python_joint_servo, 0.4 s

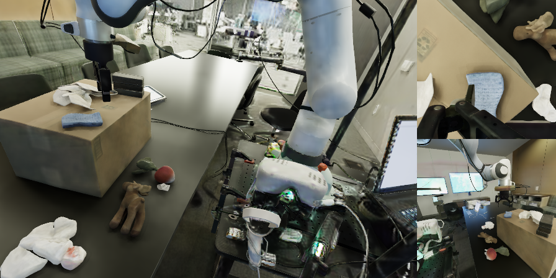R joints -9 26 22 -96 -12 121 -31, 658 122 372, 0 0 -100, -75 66 0, 87. Camera 199 652 664, 15 -83 -53, -95 -28 16
arm.servo_j([-0.153, 0.459, 0.392, -1.673, -0.201, 2.116, -0.544])
arm.gripper.move(0.087)

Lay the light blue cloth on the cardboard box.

arm.servo_j([-0.151, 0.466, 0.392, -1.662, -0.203, 2.112, -0.544])
arm.gripper.move(0.088)
